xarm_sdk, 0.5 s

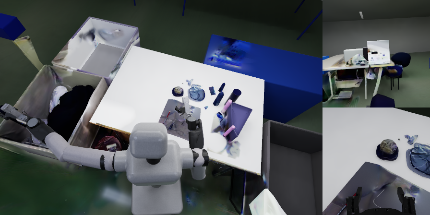R 466 -219 169, 80 13 -59, 14 -99 -2, 70. L 370 971 355, 39 92 0, 92 -39 -3, 38. Camera -184 -16 1363, 48 -3 -88, -4 -100 2
right.set_servo_cartesian([465.8, -218.5, 168.7, -178.0, -54.0, 6.7])
right.set_gripper_position(850)
left.set_servo_cartesian([369.7, 970.7, 355.5, -97.7, -88.1, -15.3])
left.set_gripper_position(458)

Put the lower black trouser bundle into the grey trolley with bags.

left.set_servo_cartesian([392.5, 939.0, 313.8, -94.1, -81.7, -18.6])
left.set_gripper_position(0)
